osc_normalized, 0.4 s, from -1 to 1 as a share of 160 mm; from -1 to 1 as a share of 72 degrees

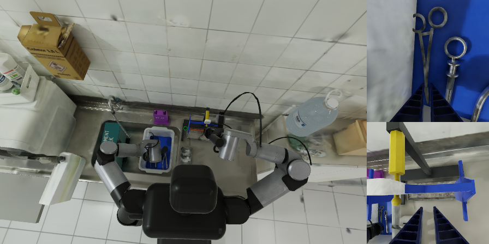R 380 -144 364, 53 12 -84, -9 -98 -19, 19. L 276 234 32, 4 24 -97, 8 -97 -23, 11. Camera 53 12 1326, 37 0 -93, 2 -100 1

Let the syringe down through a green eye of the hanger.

[0.000, 0.000, 0.000, 0.000, 0.000, 0.000, 0.66, 0.001, 0.010, -0.033, -0.003, 0.000, 0.002, 0.77]
